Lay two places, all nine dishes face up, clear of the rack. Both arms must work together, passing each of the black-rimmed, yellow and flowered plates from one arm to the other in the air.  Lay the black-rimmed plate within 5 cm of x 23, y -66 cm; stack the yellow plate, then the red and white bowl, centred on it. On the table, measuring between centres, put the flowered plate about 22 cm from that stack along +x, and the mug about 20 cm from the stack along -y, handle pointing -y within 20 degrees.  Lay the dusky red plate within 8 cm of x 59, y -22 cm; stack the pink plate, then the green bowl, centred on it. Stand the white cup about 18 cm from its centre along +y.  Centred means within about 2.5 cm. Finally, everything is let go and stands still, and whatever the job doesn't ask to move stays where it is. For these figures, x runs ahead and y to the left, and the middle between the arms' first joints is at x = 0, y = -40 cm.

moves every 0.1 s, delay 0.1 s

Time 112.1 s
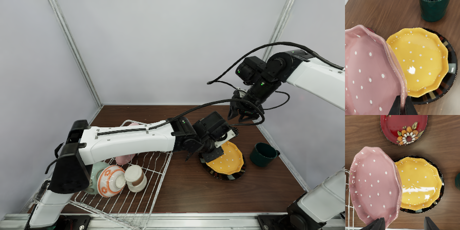C538 R562584350484596523597519487043 L543604331553573543537526411005

L509495513514498501495
L508494513514498501495
L506492513513497501495
L504490513513497501495
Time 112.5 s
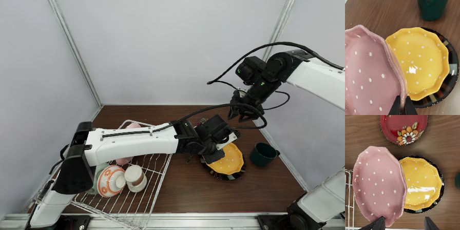C538 R562584350484596523597519487043 L545606331553572544535528411005

L503490513512496501495
L503490513512496501495
L503489513512496500495
L502490512511496500495
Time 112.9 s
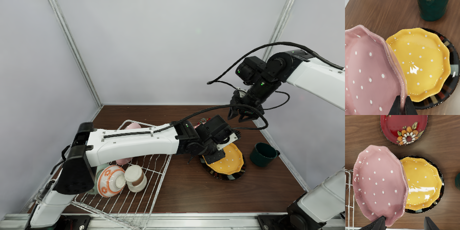C538 R562584350484596523597519487043 L545606332553572545534530411005

L500491511509496500495
L498493510506496500495
L497496509504496501495
L497499507502497501495
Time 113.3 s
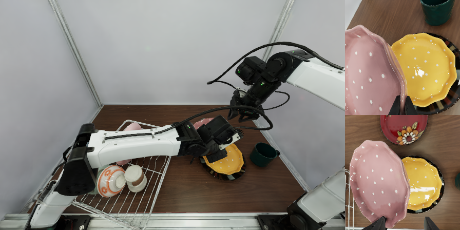C538 R562584350484596523597519487043 L546604334553567551536537414005

L497501504
L497504501
L497504500
L497504500
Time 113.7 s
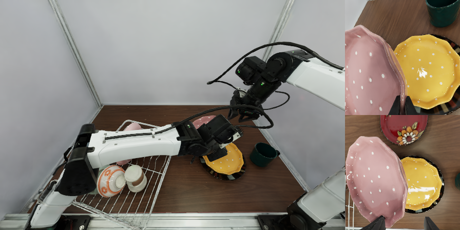C538 R562584350484596523597519487043 L546603335552566553537539416005

L497504500
L497504500
L498504499
L498504498
L498504498
L499503499
L499502499
L500502499
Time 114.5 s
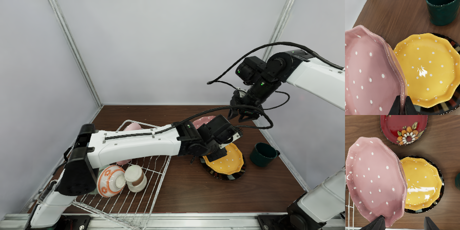C538 R562584350484596523597519487043 L546604335552567553537539415005

L500502499
hold
hold
hold
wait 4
